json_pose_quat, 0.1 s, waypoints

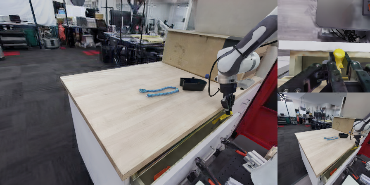R 279 -237 -15, -40 -1 -92, -3 100 0, 20. Camera 108 563 397, 68 -55 -48, -59 -80 9
{"arm": {"position": [0.279, -0.237, -0.015], "rotation": [0.202, 0.016, -0.979, 0.003], "gripper": 0.020}}

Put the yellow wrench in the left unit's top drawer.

{"arm": {"position": [0.282, -0.235, -0.033], "rotation": [0.142, 0.017, -0.990, 0.001], "gripper": 0.000}}
